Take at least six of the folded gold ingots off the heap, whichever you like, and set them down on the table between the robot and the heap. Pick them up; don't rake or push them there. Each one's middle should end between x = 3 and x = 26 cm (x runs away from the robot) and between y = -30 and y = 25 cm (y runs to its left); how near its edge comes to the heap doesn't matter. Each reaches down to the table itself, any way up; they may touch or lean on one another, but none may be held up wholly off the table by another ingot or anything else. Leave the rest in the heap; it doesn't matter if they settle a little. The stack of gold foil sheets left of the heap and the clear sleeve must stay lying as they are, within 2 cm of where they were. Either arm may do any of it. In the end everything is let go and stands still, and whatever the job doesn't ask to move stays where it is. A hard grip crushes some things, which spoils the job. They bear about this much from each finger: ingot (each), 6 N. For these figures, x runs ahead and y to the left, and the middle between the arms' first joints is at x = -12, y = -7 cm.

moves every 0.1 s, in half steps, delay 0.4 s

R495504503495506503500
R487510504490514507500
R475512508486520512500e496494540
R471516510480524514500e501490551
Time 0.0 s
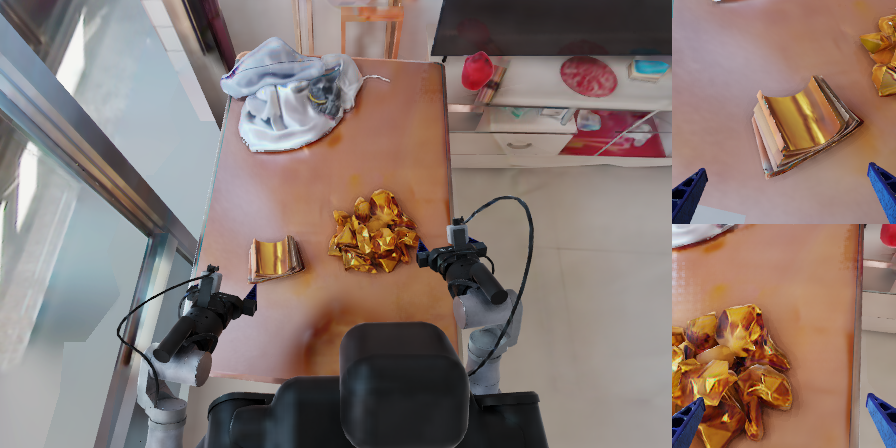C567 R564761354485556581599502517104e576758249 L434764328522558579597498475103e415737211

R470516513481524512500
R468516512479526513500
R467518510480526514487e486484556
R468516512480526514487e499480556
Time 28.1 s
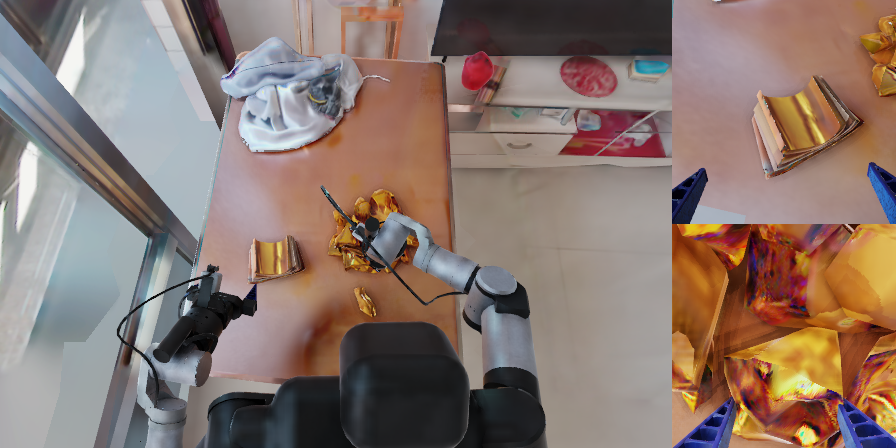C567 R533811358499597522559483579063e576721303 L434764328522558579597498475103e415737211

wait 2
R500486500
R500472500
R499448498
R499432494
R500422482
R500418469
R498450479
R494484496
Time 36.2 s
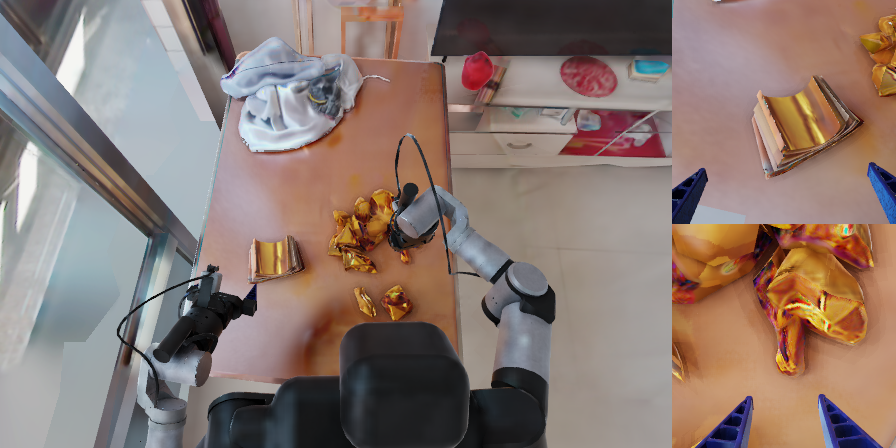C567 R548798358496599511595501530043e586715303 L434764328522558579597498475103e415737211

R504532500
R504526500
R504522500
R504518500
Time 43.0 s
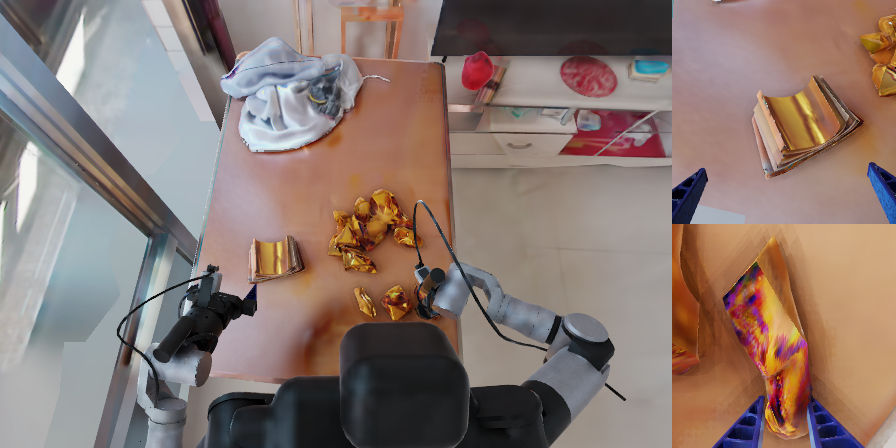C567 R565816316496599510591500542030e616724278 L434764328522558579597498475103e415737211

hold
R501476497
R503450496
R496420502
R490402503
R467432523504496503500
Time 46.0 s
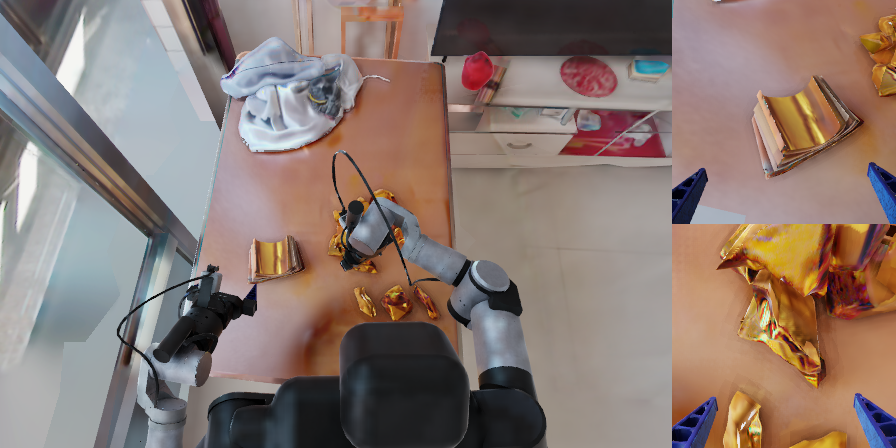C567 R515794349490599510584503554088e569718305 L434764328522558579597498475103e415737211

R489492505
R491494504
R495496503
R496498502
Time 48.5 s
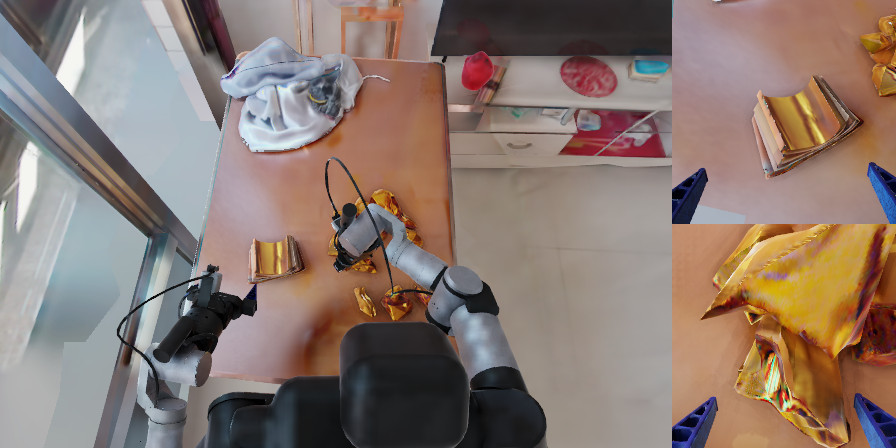C567 R510809352489599510584504555088e558721303 L434764328522558579597498475103e415737211

R503514501e490492503
R508512507
R505510502
R502504499499500498483
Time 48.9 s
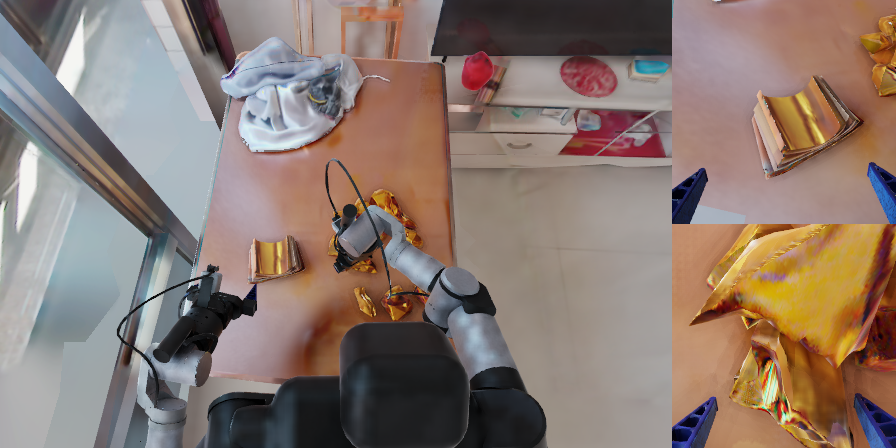C567 R510811352489599510584504555088e556721302 L434764328522558579597498475103e415737211

R503502501500500500483
R501500502500500500490
hold
hold
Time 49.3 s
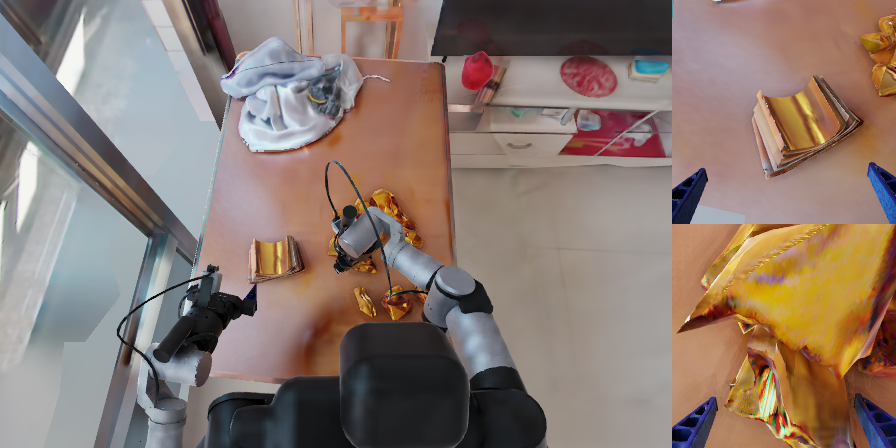C567 R510813353489599510584504555085e555721302 L434764328522558579597498475103e415737211

hold
hold
hold
hold
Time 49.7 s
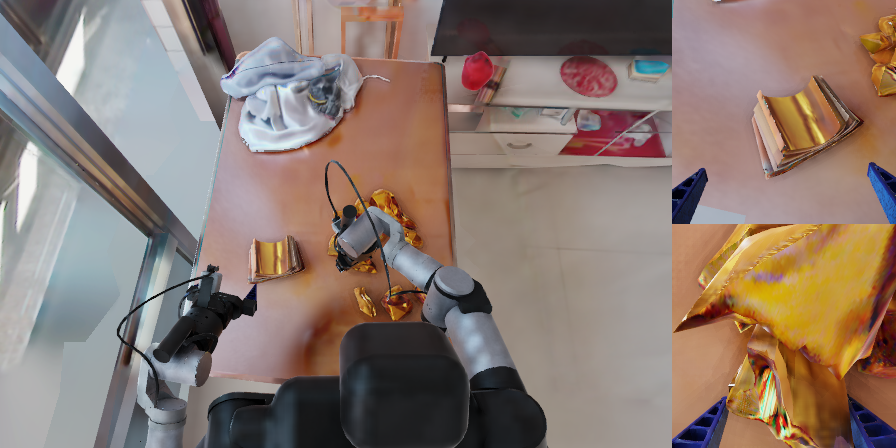C567 R510813353489599510584503555073e555721302 L434764328522558579597498475103e415737211

hold
R503492492
R504484487
R505468475
R503454465
R491442464
R482434464
R484458481
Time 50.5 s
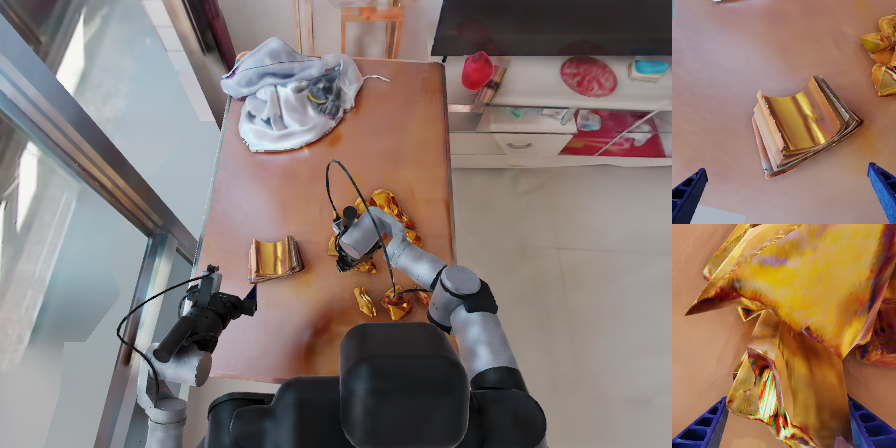C567 R511810351490599510584504554073e559720303 L434764328522558579597498475103e415737211

R494486496
hold
hold
R489500483500492500500
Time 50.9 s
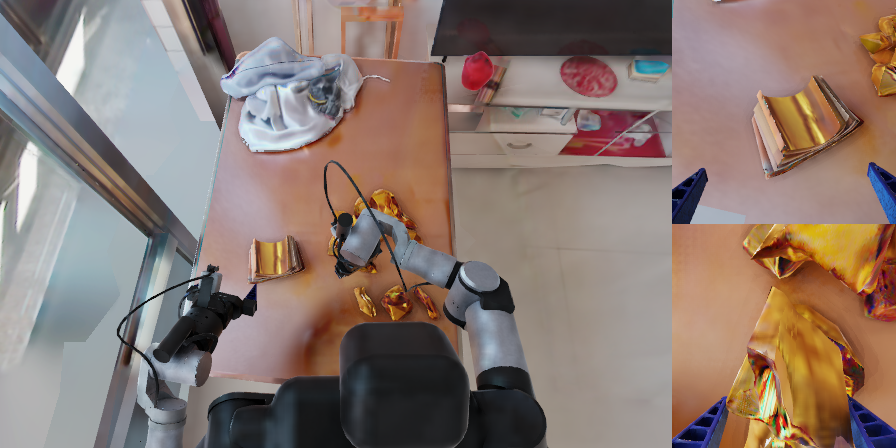C567 R509799344490599510584503554073e566719305 L434764328522558579597498475103e415737211

R478500464500484500500
R465502448500478500500
R459502440500474500500
R464502446500476500500
R465502448500476500500
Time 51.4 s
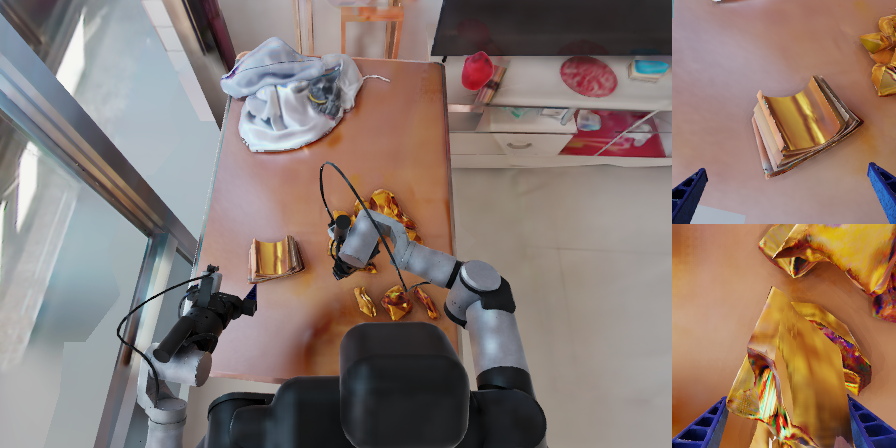C567 R507798342489599510582504558073e566718305 L434764328522558579597498475103e415737211

R462504443500474500500
R466502450500476500500
R472518458499480498500
R476530465500482500500
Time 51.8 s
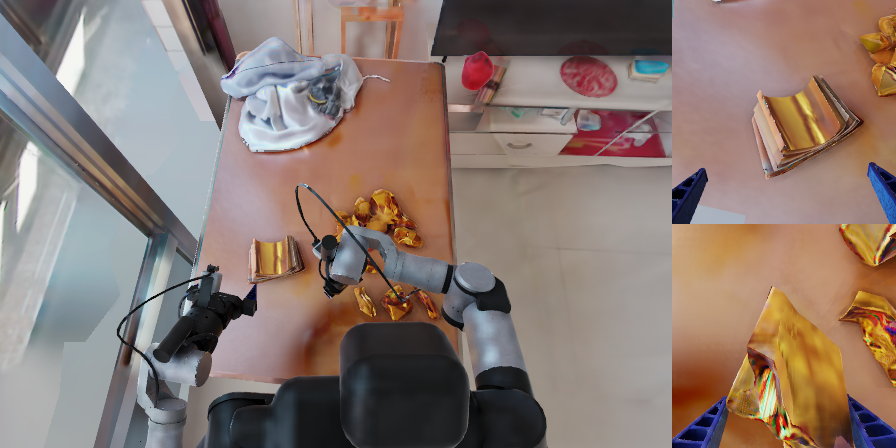C567 R500798331487599508571504571073e564720304 L434764328522558579597498475103e415737211

R480530470500486500500
R492530484500494500500
R496530493
R501530497e495500498
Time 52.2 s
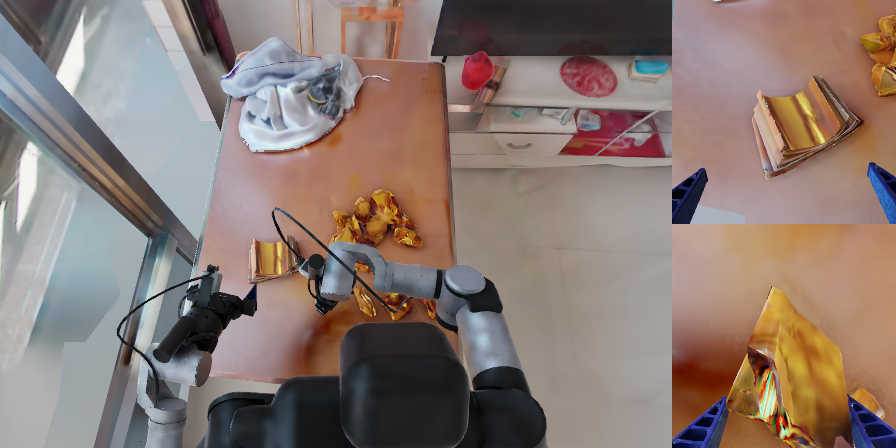C567 R493800322486599505558504581073e561721303 L434764328522558579597498475103e415737211

R498524496e492496502
R500516500
R501514497
R499514498
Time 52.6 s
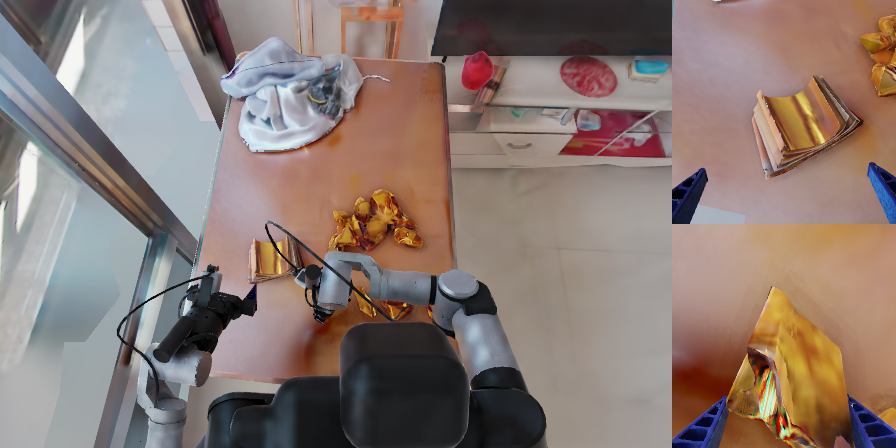C567 R491807318486599505555504584073e559724301 L434764328522558579597498475103e415737211

R499514498
R499512498
R501512497
R502508499
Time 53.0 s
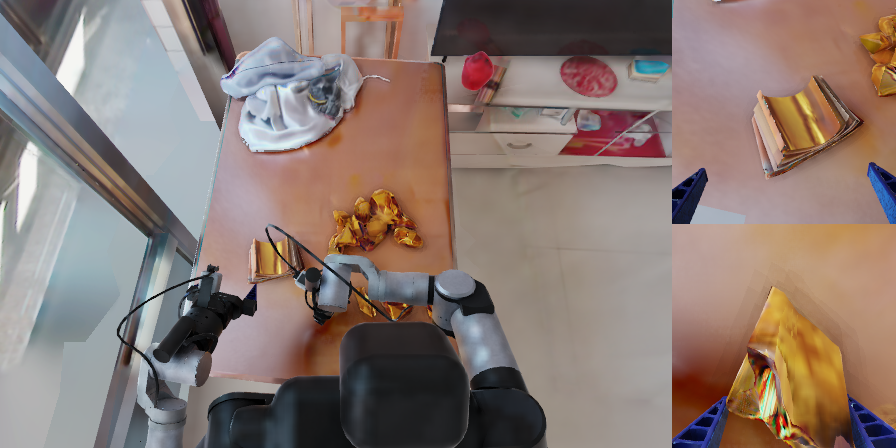C567 R491810318486599505555504584073e558724301 L434764328522558579597498475103e415737211

Re496492504
Re496492504
hold
hold
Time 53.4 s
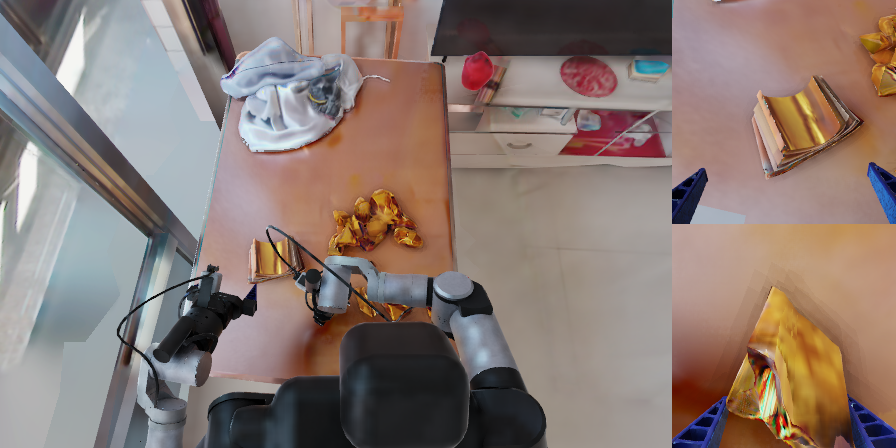C567 R491812318486599505555504584073e558725301 L434764328522558579597498475103e415737211

hold
hold
hold
R500500500500500500513
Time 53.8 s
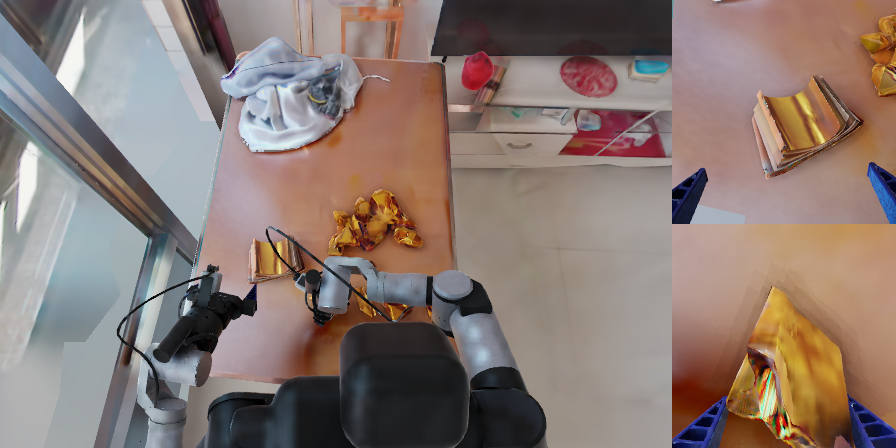C567 R491812318486599505555504584073e557724301 L434764328522558579597498475103e415737211

R500500500500500500513
R500500500499500498508
hold
hold
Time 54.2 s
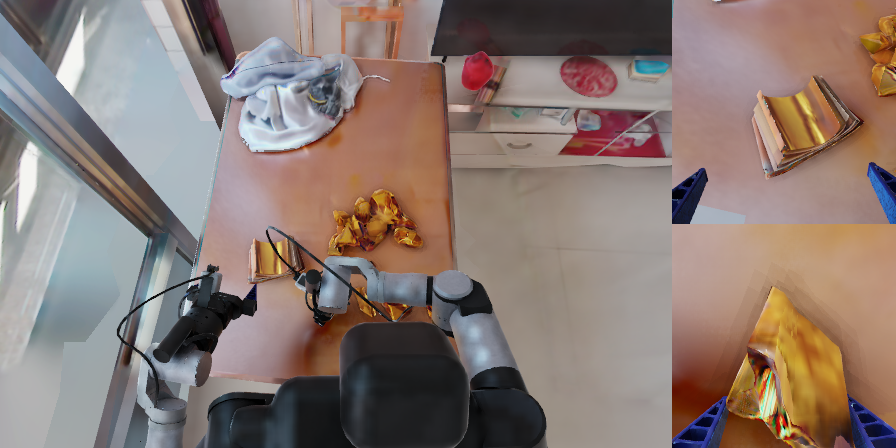C567 R491812318486599505555504584075e557724301 L434764328522558579597498475103e415737211

hold
R501478497
R504454496
R512428505503498501500
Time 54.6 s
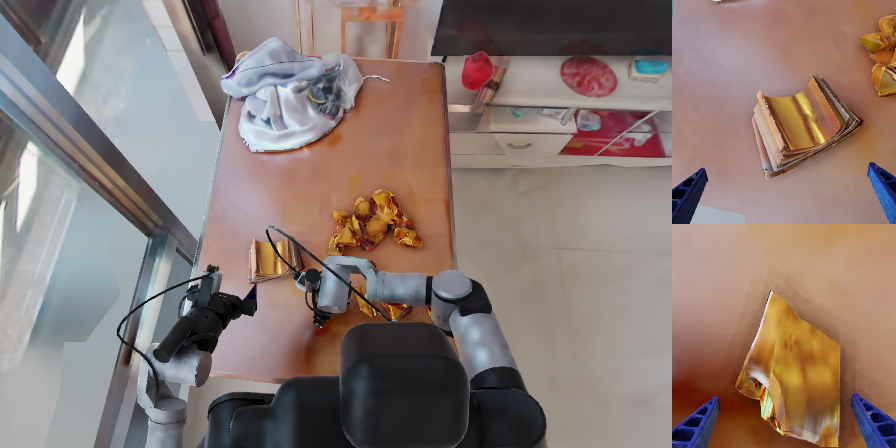C567 R491812318487599505555504583085e557724301 L434764328522558579597498475103e415737211

R518414513
R527444536502486499473
R536482554502476499473
R536500549501482497484
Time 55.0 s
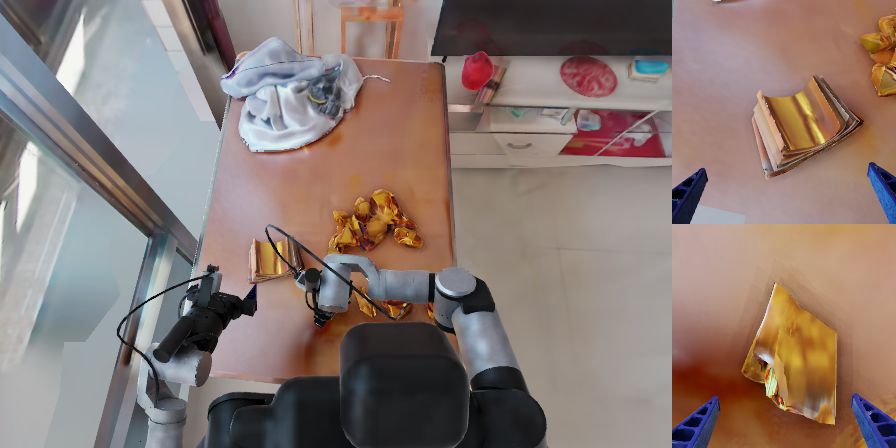C567 R492806317487599504555503584085e559721303 L434764328522558579597498475103e415737211

R532500551503482496500
R533502557503478496500
R538504557503482496500
R537504555501482497500
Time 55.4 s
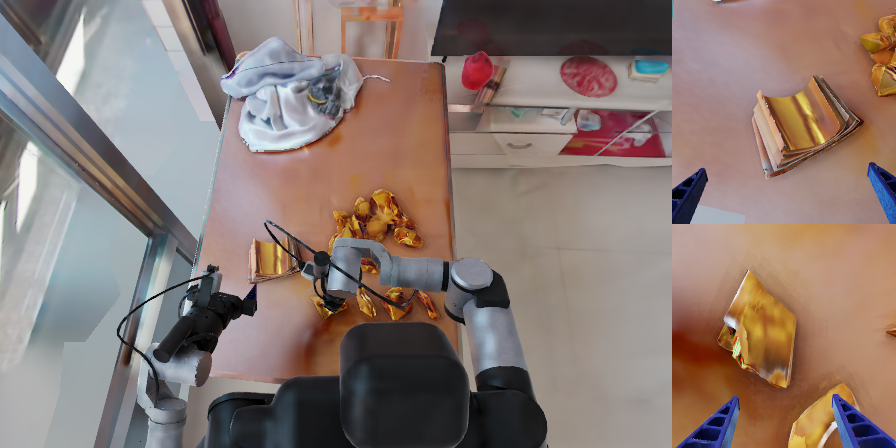C567 R498798325487599504544502590060e564716306 L434764328522558579597498475103e415737211

R537504555501480497500
R536504554504484498500
R521502532502492499500
R516492523
